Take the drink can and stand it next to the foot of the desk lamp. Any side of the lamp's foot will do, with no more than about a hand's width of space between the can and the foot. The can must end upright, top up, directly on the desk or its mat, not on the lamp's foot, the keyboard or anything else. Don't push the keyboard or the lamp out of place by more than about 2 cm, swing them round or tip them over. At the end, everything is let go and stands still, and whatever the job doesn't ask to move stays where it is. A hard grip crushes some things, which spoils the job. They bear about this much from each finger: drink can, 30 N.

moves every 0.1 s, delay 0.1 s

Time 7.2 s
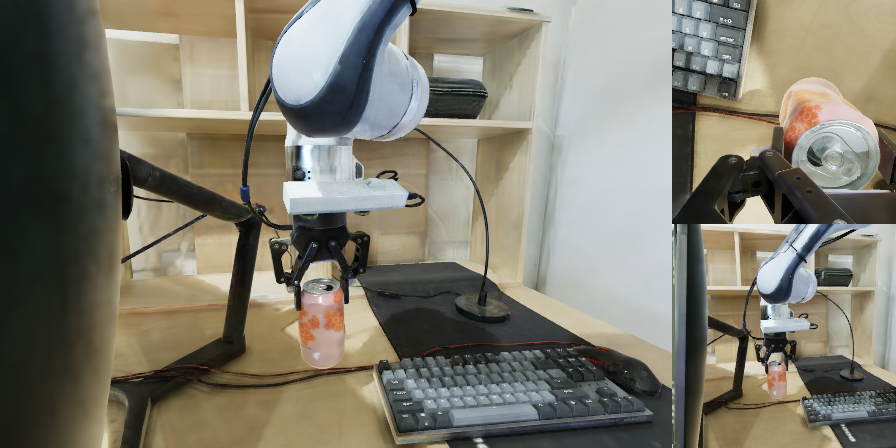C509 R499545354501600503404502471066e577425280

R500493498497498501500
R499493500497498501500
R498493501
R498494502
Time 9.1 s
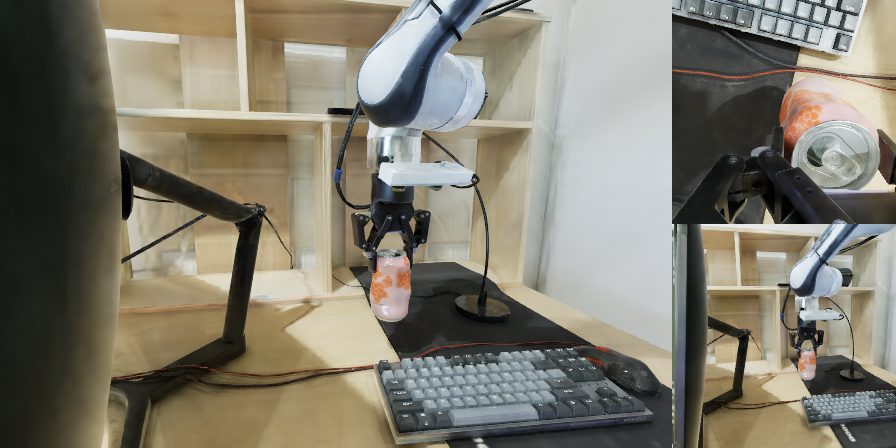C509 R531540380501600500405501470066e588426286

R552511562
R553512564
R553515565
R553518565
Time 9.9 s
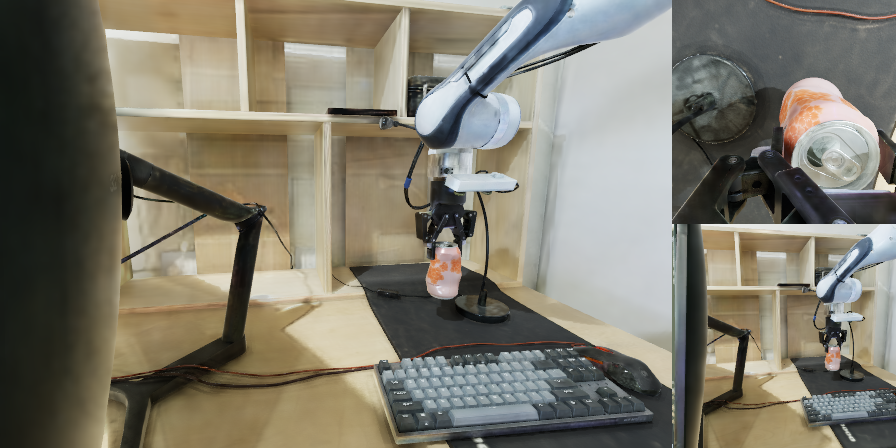C509 R566545412501600500404500471066e596440302

R502530518
R498519513
R498510511
R498505509
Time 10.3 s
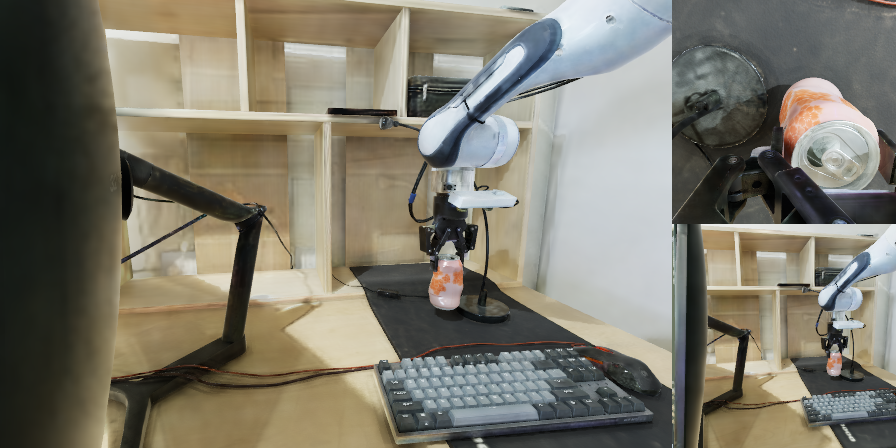C509 R568552415500600498404499471066e597447306

R498504508
R498505507
R499506506
R500506504
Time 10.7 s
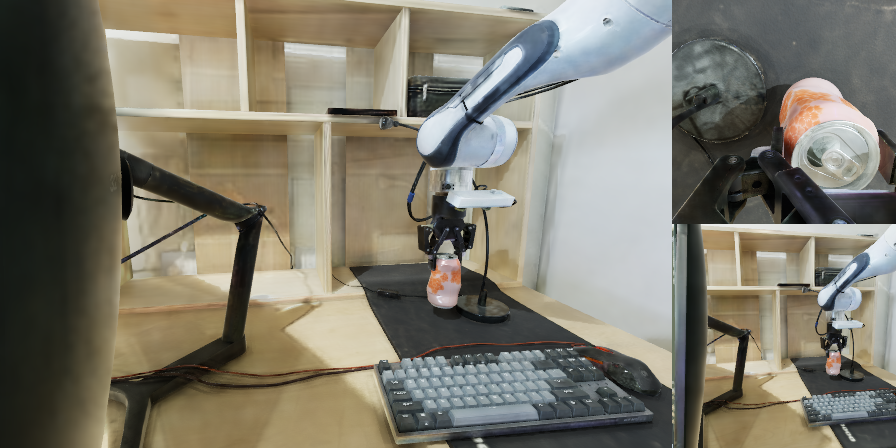C509 R568552417499600499404499470066e597448307

R502504503
R502502503
R502499502
R502498501
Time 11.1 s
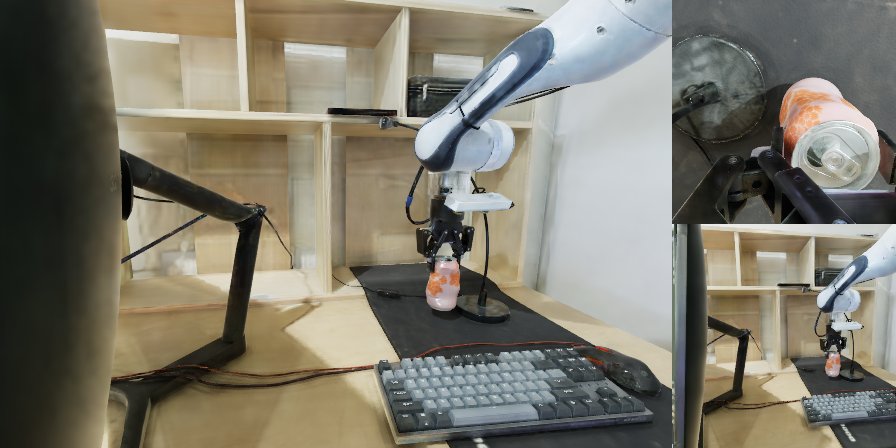C509 R568554417500600499405500470066e596449307

hold
hold
hold
hold
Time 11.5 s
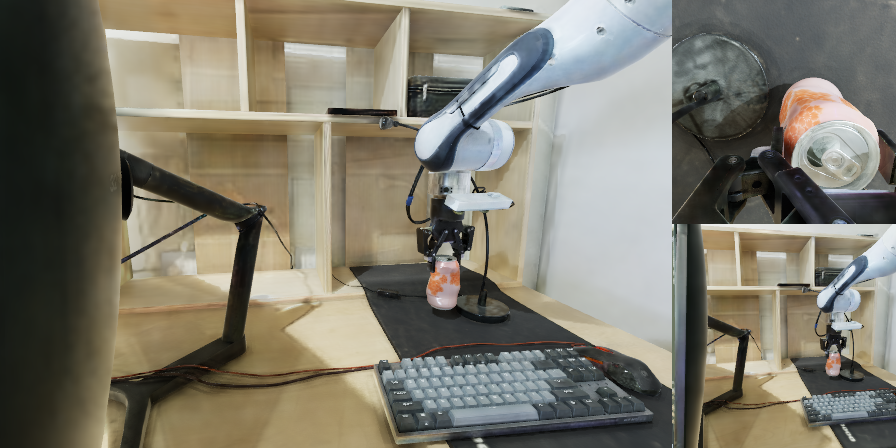C509 R568553418500600499405500470066e596449307

hold
R498500492
R497500486
R495502478
R494501471
R494504467
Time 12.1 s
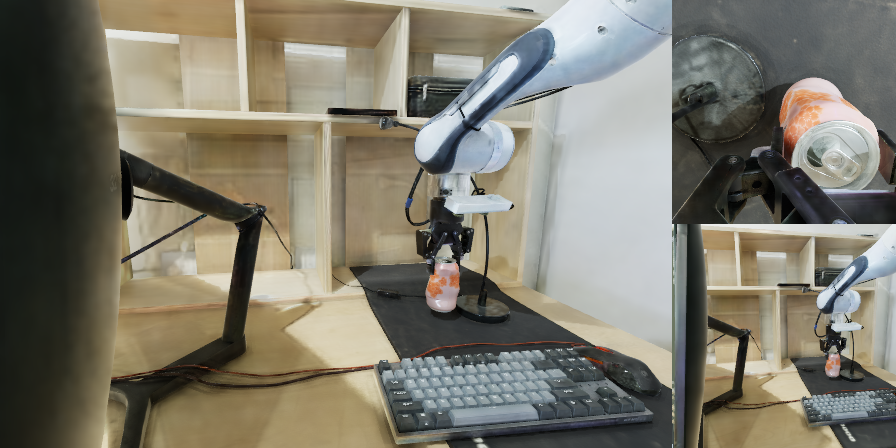C509 R567555416500600500405500470066e596448307

R495506466
R497508473
R499509480
R501508486
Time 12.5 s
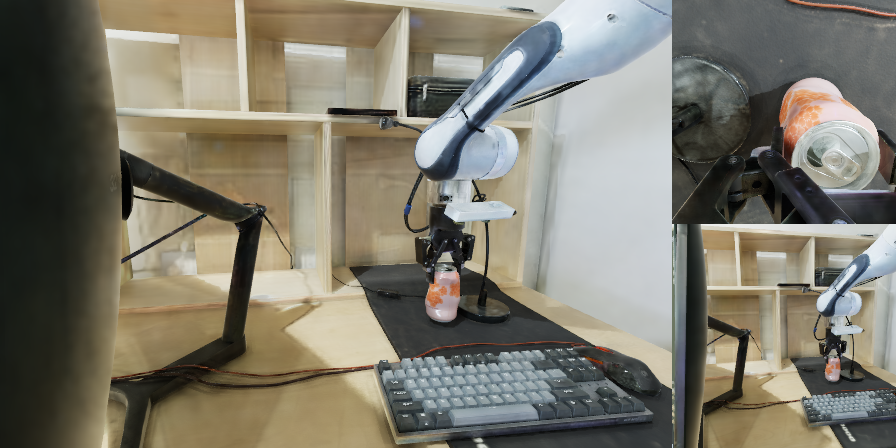C509 R565558410500600500405500469066e596445305

R501507490
R502505492
R502505493
R502503494
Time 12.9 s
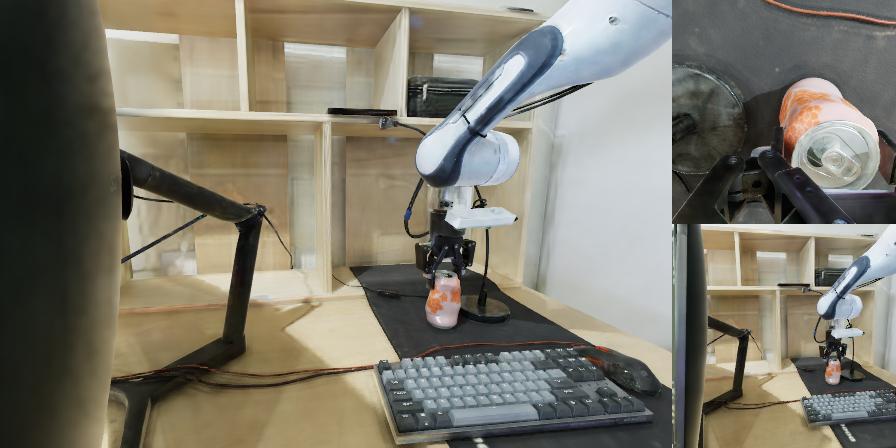C509 R565560409500600499405500469066e596444304

R502502495
R502501495
R502501495
R501501495
R501501495
R502501494
R502501494
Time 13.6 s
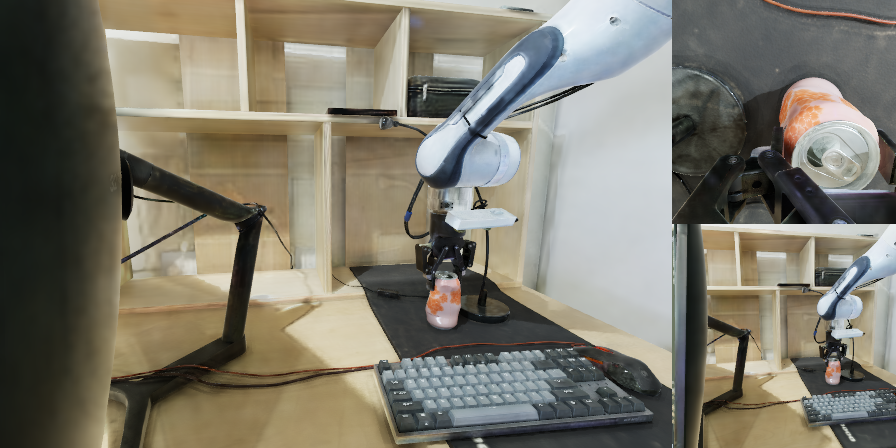C509 R565561409501600500405500470066e596444304

R502501495
R501501496
R501501497
R501501498
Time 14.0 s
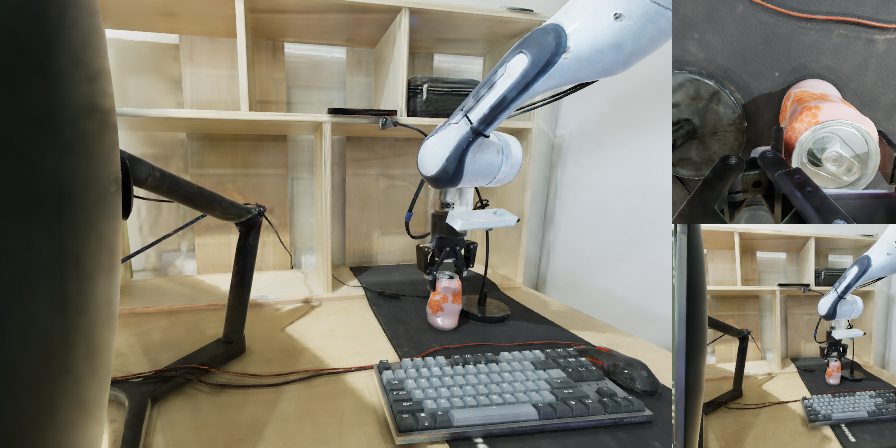C509 R565561408501600500404501470066e596443304

hold
hold
hold
hold
R499501500500500500523
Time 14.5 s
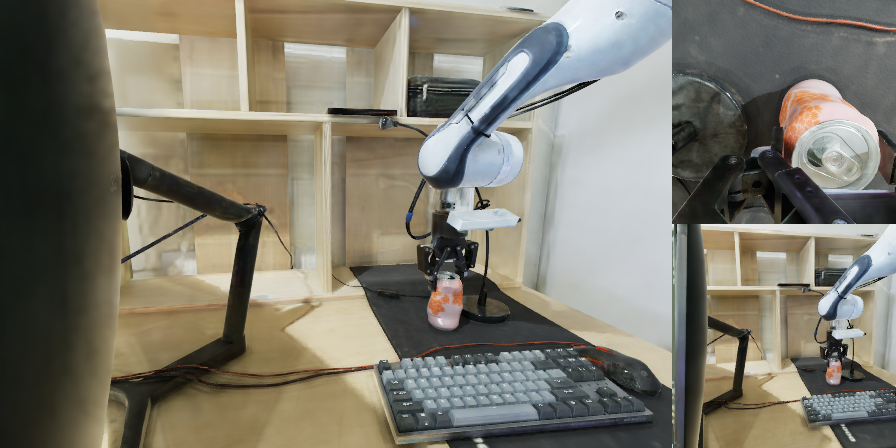C509 R565561407501600500404501470066e596443303

R499501500500500500523
R499501501500500500521
R499498504501500500512
R498497505
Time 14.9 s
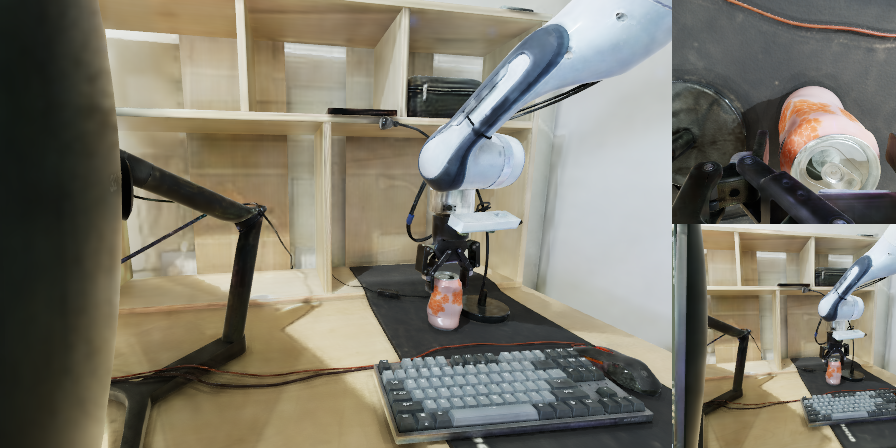C509 R566562406501600499404501470088e596443303

R498497505
R498497504
R498497504
R499498503
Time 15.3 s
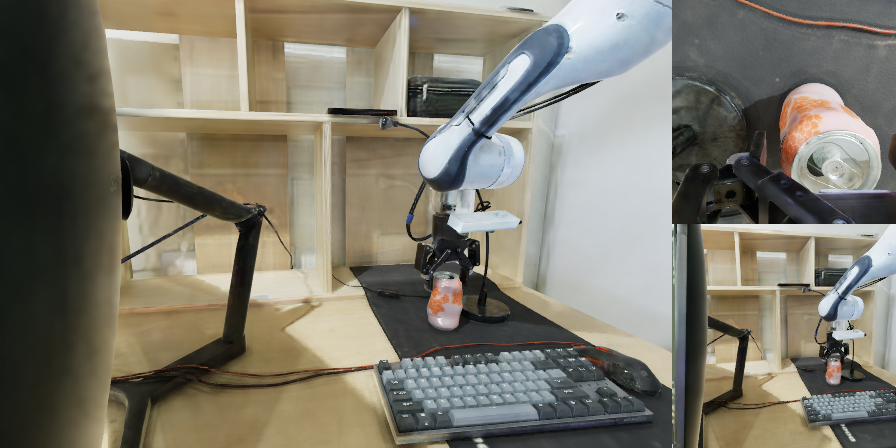C509 R566561407501600500404501470089e596443303

R499498502
hold
hold
R499490499
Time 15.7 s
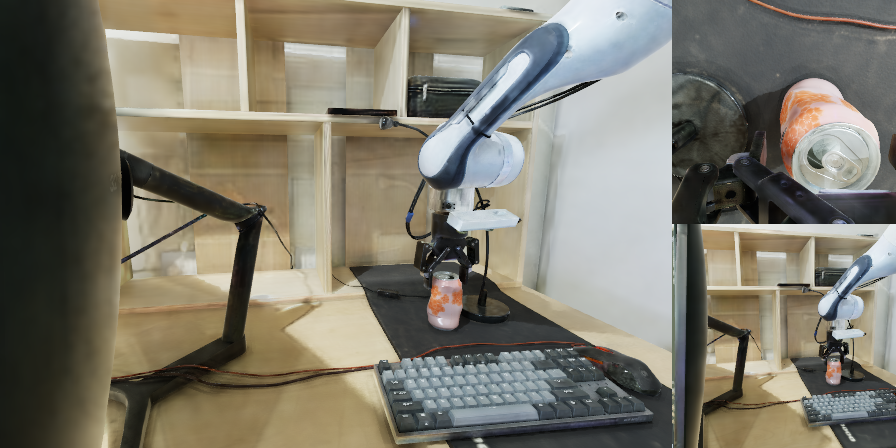C509 R565561408501600501404501470089e596443303

R500480499
R500459496
R501441492
R502437480
R502441468
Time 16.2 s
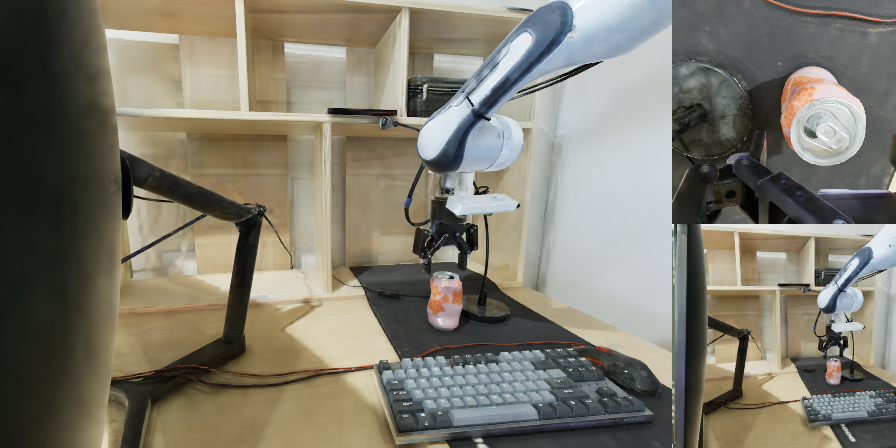C509 R565551409501600502405502470089e596439301

R502462469497500501500
R502482472497500502500
R503497478497500502500
R502504483496500502500
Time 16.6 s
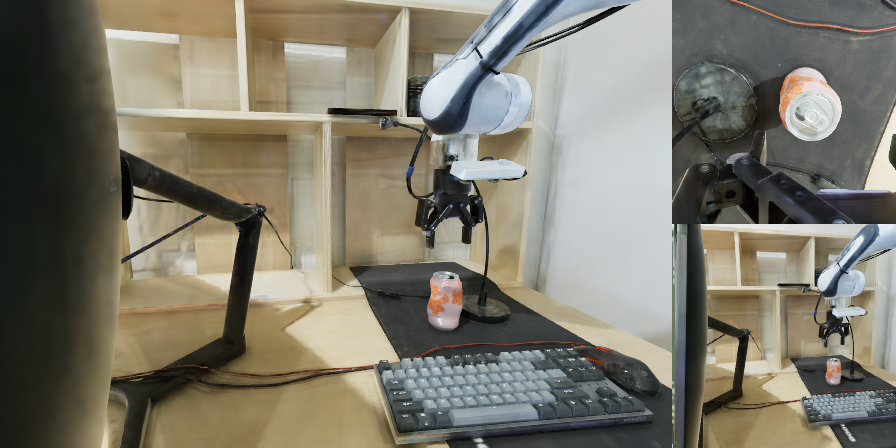C509 R565537405502600503405503470089e596432294

R501504487497500502500
R500502489497500502500
R500500491
R500498494
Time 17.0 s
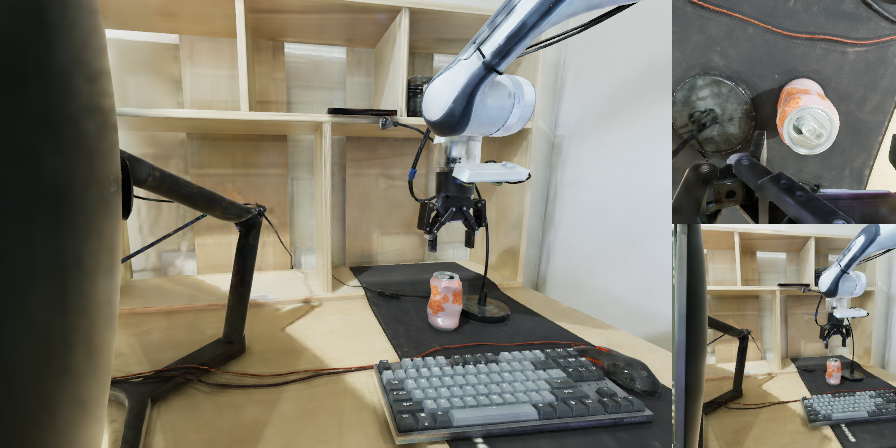C509 R565539402501600501404502471089e597431294

R501497496
R501497498
R501498499
R500500499
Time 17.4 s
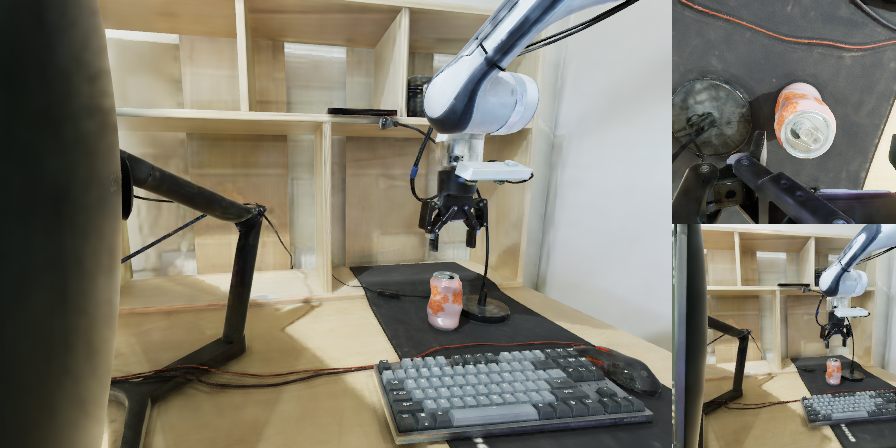C509 R565538401501600500405501470089e597430293

hold
hold
hold
hold
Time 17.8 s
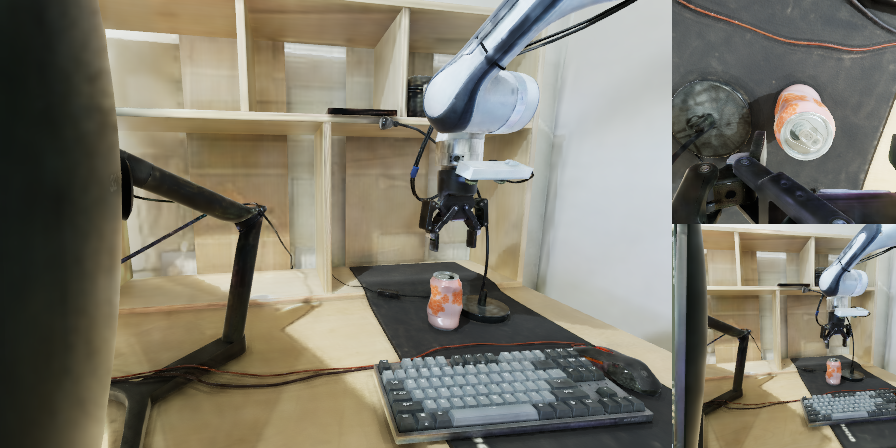C509 R565538401501600500405501470089e597430293

hold
hold
hold
hold
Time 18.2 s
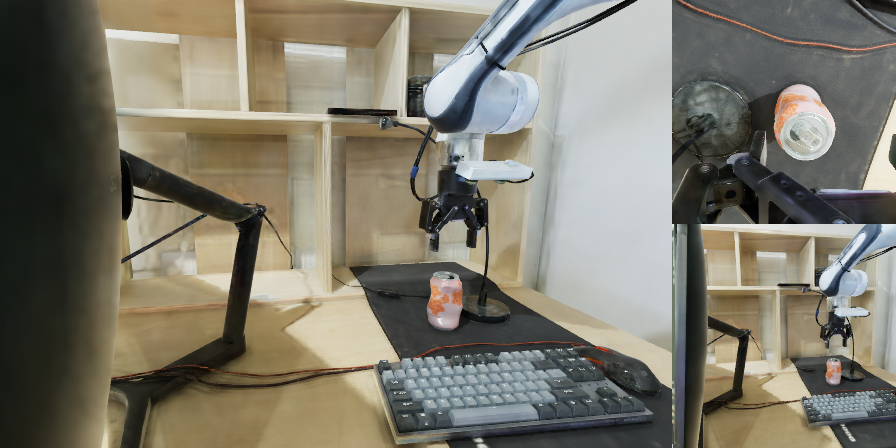C509 R565538401501600500405501470089e597430293

hold
hold
hold
hold
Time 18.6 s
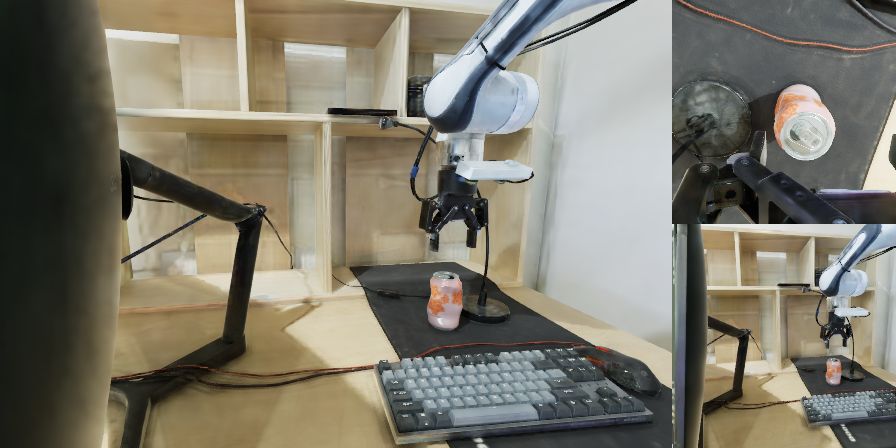C509 R565538401501600500405501470089e597430293

hold
hold
hold
hold
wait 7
done
